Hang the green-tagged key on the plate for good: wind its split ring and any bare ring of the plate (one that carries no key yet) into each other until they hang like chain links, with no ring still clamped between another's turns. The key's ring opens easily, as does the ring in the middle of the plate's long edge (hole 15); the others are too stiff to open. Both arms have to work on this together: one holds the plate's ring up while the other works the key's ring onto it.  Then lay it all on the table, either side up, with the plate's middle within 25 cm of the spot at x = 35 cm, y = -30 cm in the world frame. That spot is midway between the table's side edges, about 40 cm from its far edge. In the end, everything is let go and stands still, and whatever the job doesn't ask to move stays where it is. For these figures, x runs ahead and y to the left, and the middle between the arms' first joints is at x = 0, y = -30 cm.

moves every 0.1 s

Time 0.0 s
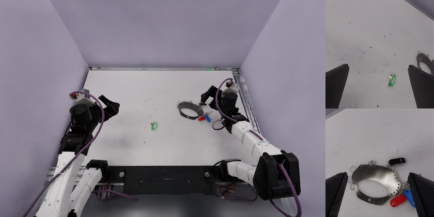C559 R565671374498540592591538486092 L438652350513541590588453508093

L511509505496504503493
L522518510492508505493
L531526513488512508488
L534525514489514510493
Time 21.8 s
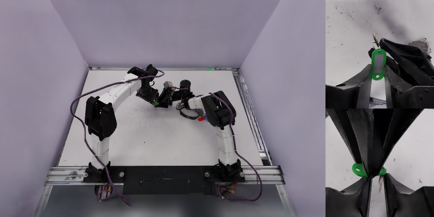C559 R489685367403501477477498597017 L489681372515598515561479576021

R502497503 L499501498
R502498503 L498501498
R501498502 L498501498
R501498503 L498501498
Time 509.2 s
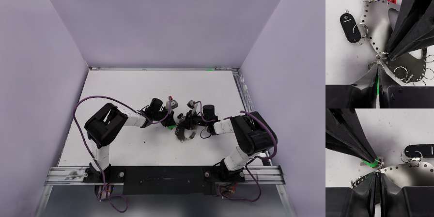C559 R523703345416541534552546572002 L524702351583554514536466413004

R499498500 L498492511506492500497
R499498500 L498491511506492500497
R499498500 L498491510506492500497
R499498500 L498491510506492500497
R499498500 L498492510506492500497
R499498500 L498491510506492500497
R499498500 L498491510506492500497
R499498500 L498491510506492500497
R499498500 L498491510506492500497
R499498500 L498491510507492500497
R499498500 L498491510507492500497
R499498500 L498491510507492500497
R499498500 L498491510506493500497
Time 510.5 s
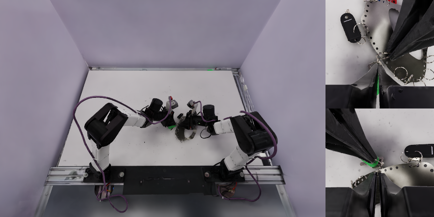C559 R523703345416541534552546572002 L524703351583554515537467413004

R499498500 L498491510506493500497
R499498500 L498491510506493500497
R499498500 L498491510506493500497
R499498500 L498491510506493500497
R499498500 L498491510506493500497
R499498500 L498491510506493500497
R499498500 L498491510506493500497
R499498500 L498491510506493500497
R499498500 L498491510506493500497
R499498500 L498491510506493500497
R499498500 L498491510506493500497
R499498500 L498491510506493500497
R499498500 L498491510506493500497
R499498500 L498491510506493500497
R499498500 L498491510506493500497
R499499499 L498492510506493500497
R499500498500500500498 L499492509506493500497
R500501497499500500498 L499492509506493500497
R500502496498500499498 L499492508506493500497
R500503495 L499492508506493500497
R500504494497500499498 L500492507506493500497
R500503495 L499492507506493500497
R500503495 L499492508506493500497
R500502496 L499491508506493500497
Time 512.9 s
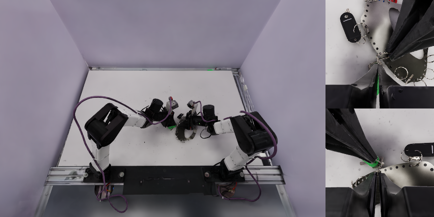C559 R524704345416542534552547572002 L524703351583554515538467413004

R500502496 L499491508506493500497
R500502496 L499491508506493500497
R500502496 L499491509506493500497
R500502496 L499491509506493499497
R500502496 L499491509506493499497
R500502496 L499490509506493499497
R500502496 L499491509506493499497
R500502496 L499491509506493499497
R500502496 L499491509506493499497
R500502496 L499491508506493499497
R500503495498500499498 L499490508506493499497
R501504494497500499498 L500490508506494499497
R501505494496500498498 L500489509507494499497
R502506493495501498498 L500488509507494498497
R503508492495501497498 L501488509507494498497
R503509491494501497498 L501487508507495498497
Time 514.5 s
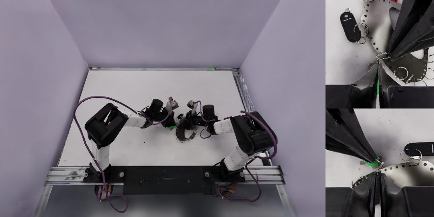C559 R524704344416542533552547571002 L524703351582555515538467413004

R503508491494501497498 L501487509507494498497
R503508492495501497498 L501487509507494498497
R503508492495501497498 L501487509507494498497
R503507492496501498498 L501487509507494498497
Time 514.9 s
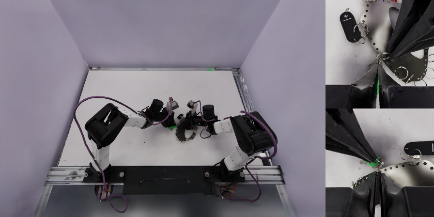C559 R524704344416543533552548571002 L524703350582555515538467413004

R503507492496501498498 L501487509507494498497
R503507493496501498498 L501487510507494498497
R503507493496501498498 L500487509507494498497
R503507492496501498498 L500487510507494498497
R503507493496501498498 L500487510507494498497
R503507493496501498498 L500487510507494498497
R503507492496501498498 L501487509507494498497
R503507493496501498498 L501487509507494498497
R503507493496501498498 L500487510507494498497
R503507493496501498498 L501488510507492499497
R503507492496501498498 L501489509508490501497
R503507493496501498498 L502490510509487503497
R502507493496501498498 L502491510509485504497
R501506494497501498498 L501490511509484504497
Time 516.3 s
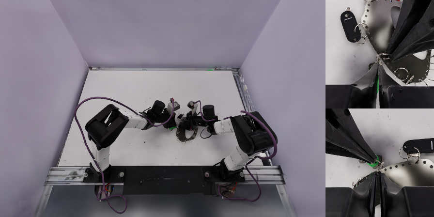C559 R524705344417544533553549569002 L525704350579558520543471415004

R501505494 L500489511509484504497
R500504494 L499488511509483504497
R500504494 L499488511509483504497
R499503494 L498488511509483504497
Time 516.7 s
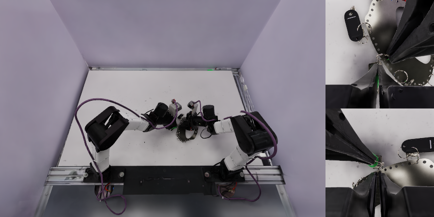C559 R525705344417545533554549569002 L526704350574561528551476417004

R499503494 L498488511509483504497
R499503494 L498488511508486502497
R499503494 L498488511507488500497
R499503493 L498488512506491499497
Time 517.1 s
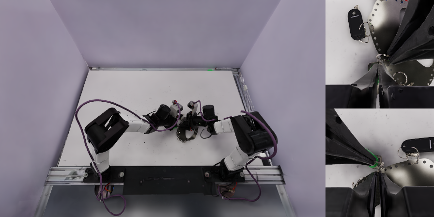C559 R525705344417545533554549569002 L526704350570563534557480420004

R499503493 L498488511506492499497
R499503493 L498488511506492499497
R499503493 L498488511506492499497
R499503493 L498488511506492499497
R499503493 L498488511506492499497
R499503493 L498488511506492499497
R499503493 L498488511506492499497
R499503493 L498488511506492498497
R499503493 L498488511506492498497
R499503493 L498488511506492498497
R499503493 L498488511506492498497
R499503493 L498488511506492499497
R499503493 L498488511508489499497
R500504493 L498488510509487500497
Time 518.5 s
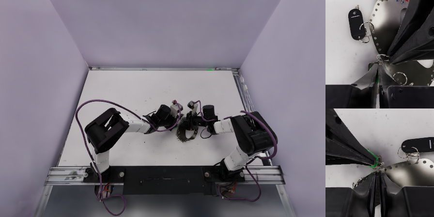C559 R525705344417545533554549569002 L526704350569564535558481421004

R500504492 L498488510511484501497
R499504492 L498488509512483501497
R499504491497499499498 L498488509512482500497
R499504491497499499498 L498488509512482500497
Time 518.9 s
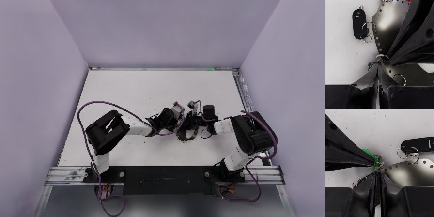C559 R525705344417545534554548569002 L526704350562564545566489425004

R499505490497499499498 L498488509512483499497
R499505490496499499498 L498488508512483499497
R499505489496499499498 L498488508512483498497
R499506489496499499498 L498488509512483498497
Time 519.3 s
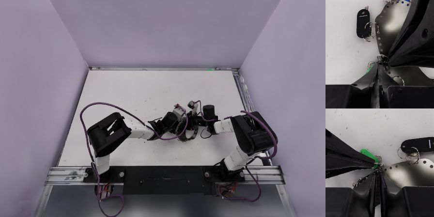C559 R525705344417545533554549569002 L526704350555563555572497431004

R500506490496499499498 L498489509510485497497
R500506490496499498498 L498489510508488496497
R500506490496499498498 L498489510506491495497
R500506490496499499498 L498489510506492495497
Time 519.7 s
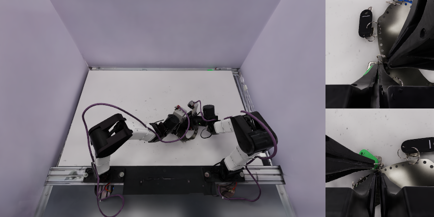C559 R525705344417545533554549569002 L526704350551562560575500434004

R500506489496499498498 L498489509505492495497
R500506489496499498498 L498489509505492495497
R500506489496499498498 L498489509505492495497
R500506489496499498498 L498489509505493495497
R500506489496499498498 L498489509505493495497
R500506489496499498498 L498489509505493495497
R500506489496499498498 L498489509505493495497
R500506489496499498498 L498489509505493495497
R500506489496499498498 L498489509505493495497
R500506489496499498498 L498489509505493495497
R500506489496499498498 L498489509505493495497
R500507489495499498498 L499489508505494495497
R500508488495499498498 L501489508505494494497
R500508488494499498498 L502489507504495494497
R500509487494499498498 L503489506504495494497
R500509487494499498498 L504489506504496494497
R501510487493499498498 L505489505503497493497
R501510487493499498498 L505489505503497493497
R500510487493499498498 L505489505504497493497
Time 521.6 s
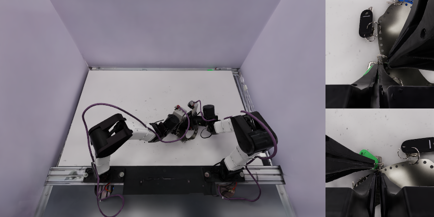C559 R525705344417545533554549569002 L526704350551562560576500435004

R500510487493499498498 L505489505504497493497
R501510487494499498498 L505489505503497493497
R501510487494499498498 L505489505503497493497
R500510487494499498498 L505489505504497493497
R500510487494499498498 L505489505503497493497
R500510487494499498498 L505488505504497493497
R501510487494499498498 L505489505503497493497
R501510487494499498498 L505489505503497493497
R501509487494499498498 L505489505503497493497
R501509487494499498498 L505488505504497493497
R501509487494499498498 L505488505504497493497
R501510487494500497498 L505488506504497493497
R502511488494500497498 L505488506504496493497
R503511488494501496498 L505488506504496493497
R503512489494501496498 L504488506504496493497
R504512489493502495498 L504488507505496493497
R505513490493503495498 L504487507505496493497
R505513490493502495498 L504487507505496493497
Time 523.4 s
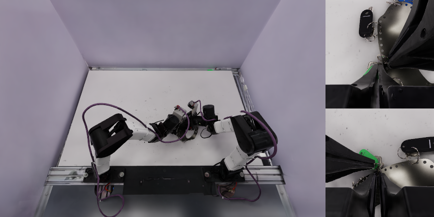C559 R525705344417545533554549568002 L526704350552561560576500435004

R505513490494502495498 L504487507505496494497
R505513489494502495498 L504487507505496494497
R505513489494502495498 L504487507505496494497
R505513490494502495498 L504487507505496494497
R505513489494502495498 L504487507505496494497
R505513489494502495498 L504487507505496494497
R505513490494502495498 L504487507505496494497
R505513490494502495498 L504487507505496494497
R505513490494502495498 L504487507505496494497
R505513490494502495498 L504487507504496494497
R505513490494502495498 L504487507505496494497
R505513489494502495498 L504487507505496494497
R505513490494503495498 L504487507505496493497
R506513490494503494498 L504486508505496493497
R506514491493503494498 L504486508505496493497
R506514491493504493498 L504486508505495493497
R507515491493504493498 L504485508505495493497
R508515492494504493498 L504485509506495493497
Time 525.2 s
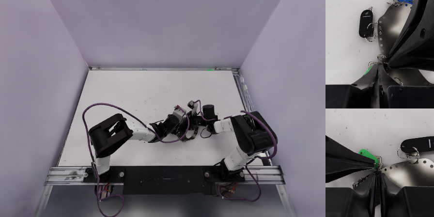C559 R525705344417546533554549568002 L526704350552561560576499435004

R507515492494504493498 L504485509506495493497
R507515491494504493498 L504485509506495493497
R507515492494504493498 L504485509506495493497
R507515491494504493498 L504485509506495493497
R507515491494504493498 L504485509506495493497
R507515491494504493498 L504485508506496493497
R507515491494504493498 L504485508505496493497
R507515491494504493498 L504485508505496493497
R507515491494504493498 L504485508505496494497
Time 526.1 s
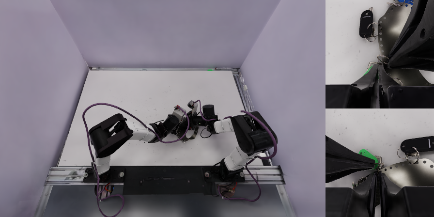C559 R525705344418546533555549568002 L526704350552561561576499435004

R507515491494504493498 L504485508505496494497
R507515491494504493498 L504485508505496494497
R507515491494504493498 L504485508505496494497
R507515491494504493498 L504485508505496494497
R506514491494503494498 L503485508505495494497
R506513490494503494498 L502484508505495494497
R505512490494502495498 L501484508505495495497
R504511489494502496498 L500484508505495495497
R503510489494501496498 L499483508505495496497
R503510489494501497498 L498483508505494496497
R503510489494501497498 L498483508505494496497
R503510489494501497498 L498483508505494496497
R503510489494501497498 L498483508505494496497
R503510489494501497498 L498483508505494496497
R503510489494501497498 L498483508505495496497
R503510489494501497498 L498483508505495496497
R503510489494501497498 L498483508505495496497
R503510489494501497498 L498483508505495496497
R503510489494501497498 L498483508505494496497
R503510489494501497498 L498483508505494496497
R503510489494501497498 L498483508505495496497
R503510489494501497498 L498483508505495496497
R503510489494501497498 L498483508505495496497
R503510489494501497498 L497487509505494497497
R503510489494501497498 L495490510505493498497
R503510489494501497498 L494492510505493499497
R503510489494501497498 L493495511505492500497
R503510489494501497498 L493496511505492500497
R503510489494501497498 L493496511505492500497
R503510489494501497498 L493496511505492500497
R503510489494501497498 L493496511506491499497
R503510489494501497498 L493496511508490498497
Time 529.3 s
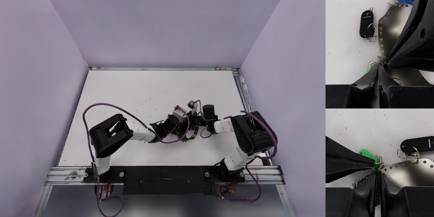C559 R525705344418546533555549568002 L526704350551560561577500436004

R503510489494501497498 L493496510510490497497
R503510488494501497498 L492496510511489496497
R502510488494501497498 L493496510511490495497
R502510488494501497498 L492496510511490495497
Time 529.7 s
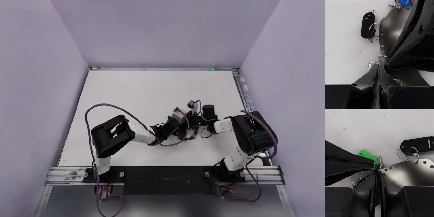C559 R525705345418546534555549568002 L526704350550555567579502439004

R502510488494500497498 L492496509511490495497
R502510487494500497498 L492496509511490495497
R502510487494500497498 L492496508511490496497
R502510486493500497498 L492496508511491496497
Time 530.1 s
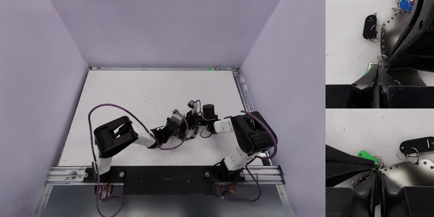C559 R525705345418546535555548568002 L526704350550548572582503442004

R502510485493500497498 L492496507511492496497
R502510485493500497498 L492496507511492496497
R502510484492500498498 L492496506510492496497
R502510484492500498498 L492496506509493497497
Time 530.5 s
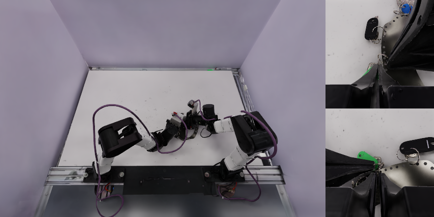C559 R525705346418546535556547568002 L526704351549541577584504445004

R502511483492500498498 L492496505506494498497
R502511483492500498498 L492496505505495499497
R502511483492500498498 L492496505503495499497
R502511483492500498498 L492496505503495499497
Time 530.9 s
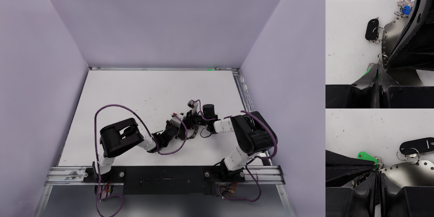C559 R525705346418546535556547568002 L526704351548539579584505446004

R502511483492499498498 L492496505503495499497
R502511483492500498498 L492496505503495499497
R502511483492500498498 L492496505503495499497
R502511483492500498498 L492496505503495499497
R502511483492500498498 L492496505503495499497
R502511483492500498498 L492496505503496499497
R502511483492500498498 L492496505503496499497
R502511483492500498498 L492496505503496499497
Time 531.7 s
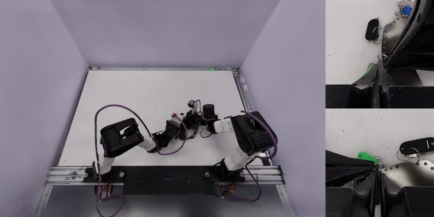C559 R525705346418546535556547568002 L526704351548538579584505446004

R502511483492500498498 L492496505503496499497
R502511483492500498498 L492496505502496499497
R502511483492500498498 L492497505502496499497
R502510485493500498498 L493497503502497500497
R502509487494500498498 L495497501501498500497
R502508490494500498498 L496498499
R501507492495500498498 L497498497500500500497
R501507492495500498498 L495498497
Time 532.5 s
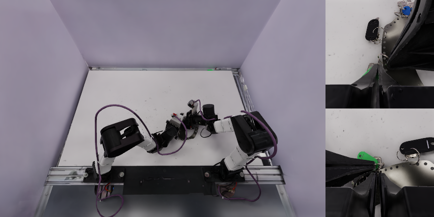C559 R525705346418546535556547568002 L526704351548538579584505446004

R501507492495500499498 L492497497
R501507492496500499498 L490496497
R501507492496500498498 L487495497
R502507492496500498498 L488495498
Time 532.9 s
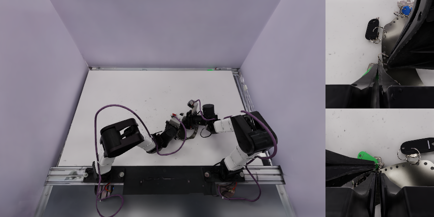C559 R525705346418546534555547569002 L525704350549538579584504446004

R502507493496500498498 L489495498
R503508494496501498498 L491496500
R504508494496501498498 L491496500
R504508494496501498498 L491496500
R504508494496501498498 L491496500
R504508494496501498498 L491496500
R504508494496501498498 L491496500
R504508494496501498498 L491496500
R504508494496501498498 L491496500
R504508494496501498498 L491496500
R504508494496501498498 L491496500
R504508494496501498498 L491496500
R504508494496501498498 L491496500
R504508494496501498498 L491495500
R504508494496501498498 L490495499
R504508494496501498498 L490494497
R504508494496501498498 L489494496
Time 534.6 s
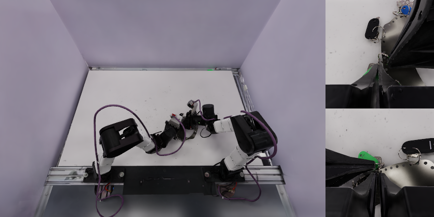C559 R524705345417545533554548569002 L525704350549538579584504446004

R504508495496502497498 L488493495
R504508495496502497498 L489494496
R505509496496503497498 L490494497
R506510497496503496498 L491494498
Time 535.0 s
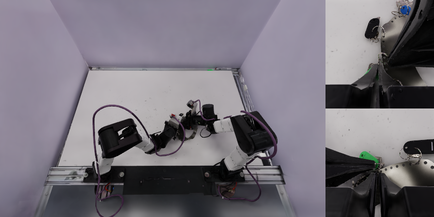C559 R524704345416544532553549570002 L524703349549538578584504445004

R506510497496503496498 L491494498
R506510497496503496498 L491495498
R506509497496503496498 L491495498
R506509497496503496498 L491495498
R506509497496503496498 L491494498
R506509497496503496498 L491495498
R506510497496503496498 L491495498
R506509497496503496498 L491495498
R506509497496503496498 L491495498
R506509497497503496498 L491494498
R506509497497503496498 L491494498
R506509497497503496498 L491494498
R506509497497503496498 L490493497
R506509497497503497498 L488492496
R506509498497503497498 L487491495
R506509499497504496498 L486490495
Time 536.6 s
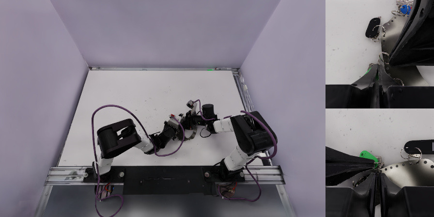C559 R523704344416544531552549570002 L524703349549538578584504445004

R507509500498504496498 L486489495
R507508503499505496498 L489488494
R507504512505506496498 L502488486499505497497
R507504516507507495498 L513490479498510496497
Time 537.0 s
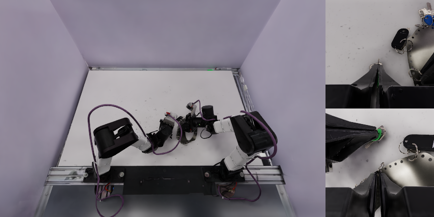C559 R523705339414545525549556567003 L515702353538537585589509456004

R508504518507507494498 L516492478498511496497
R508504518507507494498 L517492478498512496497
R507504518507507494498 L518492478497512495497
R507504517507507494498 L519492478497512495497
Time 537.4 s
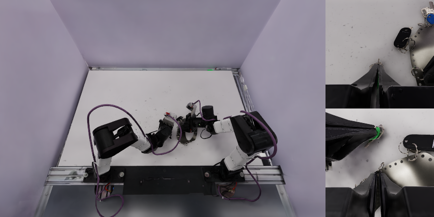C559 R523705340414545525549556567003 L514702353538537585589510456004

R507504516506506495498 L519492480497511495497
R506504513505505495498 L518495483497510496497
R505504509503504496498 L514501486497508497497
R504504506502503497498 L507505491497506499497
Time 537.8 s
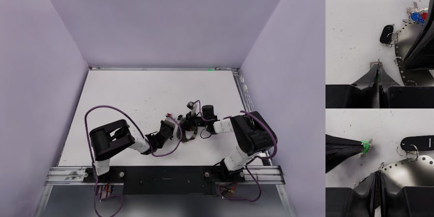C559 R524705343416546530553551568002 L518699349545536581586507449004

R504503503501502497498 L503505496498503499497
R503504501 L502503499
R502504499
R502504498
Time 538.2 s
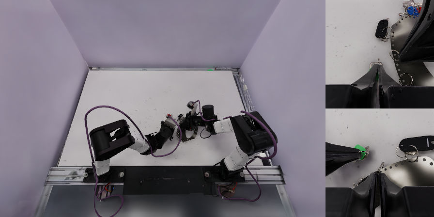C559 R524705344417546532554549568002 L519700348548537580585505447004

R501503498 L499500502
R501503498 L499500502
R501503498 L499500502
R502503499
R501502499
R501503498
R501503498
R501503499
R501502499
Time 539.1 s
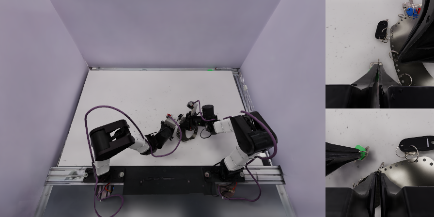C559 R524705344417546532554549568002 L519699348548537580585504447004

R501502498
R501502499 L499502500
R501503499 L499502500
R501502498
R501502498
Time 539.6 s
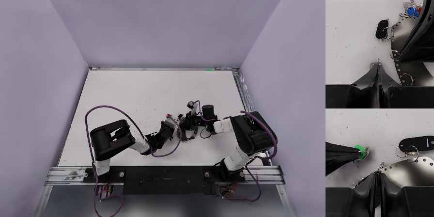C559 R524705344417546533554549568002 L519700348548537580585505447004

R501502498
R501502498
R501502498498500500508
R501502498
R500502498
R500502497
R500502497
R500502498
R500502497
R500502498500500499500
R500502499502501499500
R501502500503502499500
R503503501504503498500
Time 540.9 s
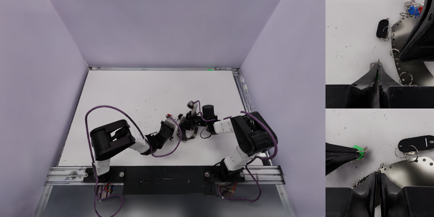C559 R525706345418546534556547569003 L519700348547537580585505448004

R503503500504503498500
R503502500503503498500
R501501499503503499500
R501502499503503499500
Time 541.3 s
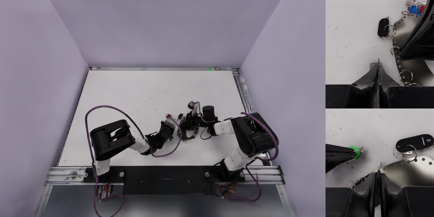C559 R525706345421547539559543568003 L519700348547537580585505448004

R501502498503503499500
R501502499503503499500
R502502499503504499500
R502503499503504499500
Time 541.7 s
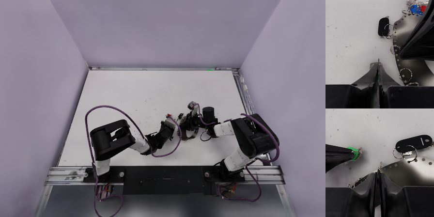C559 R526706346422546542561539569003 L519700348547537580585505448004

R501503498501503499500
R501503498
R501503497
R500503496
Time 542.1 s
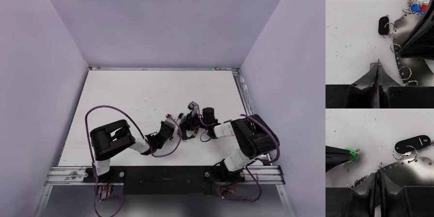C559 R526706347424546545563537569003 L519700348547537580585505448004

R500503495
R500503495
R500503495
R500503494
R500503494
R500503494
R499503494
R499503494
R500503494
R499501495498500501509
R498499495
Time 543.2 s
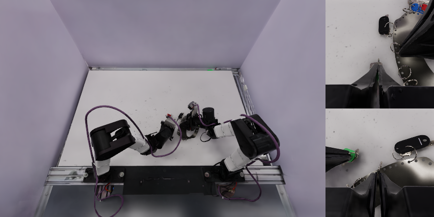C559 R526706347424546546563536568003 L519700348547537580585505448004

R498499495
R497499495497500502500
R497499494497499502500
R497499493497499502500
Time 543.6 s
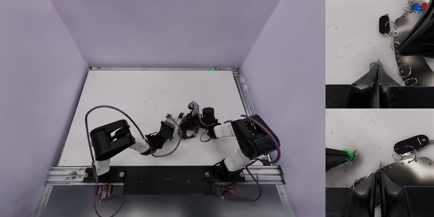C559 R526706347425547547565535568003 L519700348547537580585505448004

R497499494498500502500
R497500494499500501500
R497500494500501501500
R498500495501501501500
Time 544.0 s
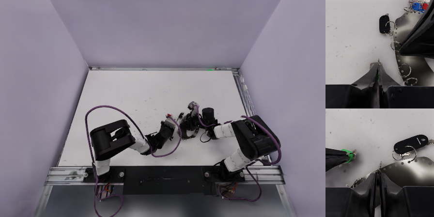C559 R527706347426547548566533568003 L519700348547537580585505448004

R498500496501502501500
R498501496501502501500
R499501496501502501500
R499501497501503500500
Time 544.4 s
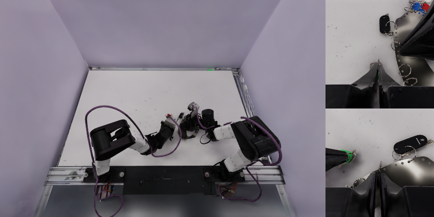C559 R526707347428547552568530567003 L519700348547537580585505448004

R499501497
R499501497
R499501497
R499502496
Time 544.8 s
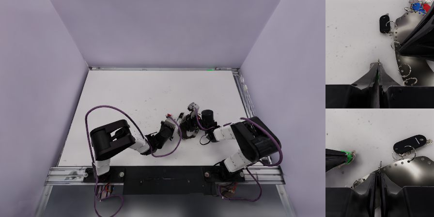C559 R526707347429547553569529566003 L519700348547537580585505448004

R499502496
R499501497
R498501497
R498501497
